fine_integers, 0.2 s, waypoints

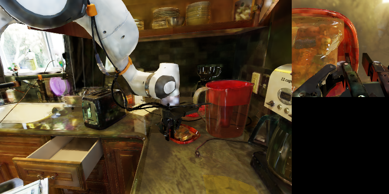R 615 50 221, 1 0 -100, -100 4 -1, 24. Camera 214 -393 606, 51 81 -29, 83 -55 -6
61523,5049,22128,-21692,22664,-122,2360

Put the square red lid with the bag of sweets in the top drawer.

61386,5015,22029,-21550,22808,-4,1573
